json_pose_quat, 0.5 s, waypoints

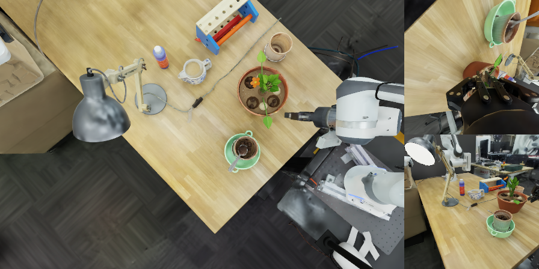R 414 -11 145, 57 22 -79, 56 60 57, 20. Camera 578 331 1051, 6 -7 -100, -77 -64 0
{"arm": {"position": [0.414, -0.011, 0.145], "rotation": [0.229, 0.384, 0.865, 0.228], "gripper": 0.020}}

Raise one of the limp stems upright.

{"arm": {"position": [0.417, 0.031, 0.135], "rotation": [0.275, 0.374, 0.849, 0.250]}}
